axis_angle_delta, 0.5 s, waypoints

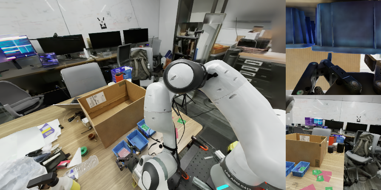R 458 320 81, 97 6 -23, -6 100 0, 70. Camera 99 395 738, 65 -47 -59, -62 -79 -5

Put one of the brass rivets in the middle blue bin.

position: -4.6 -6.2 5.0; rotation: -0.89 0.43 0.12 28.4; gripper: 7.0
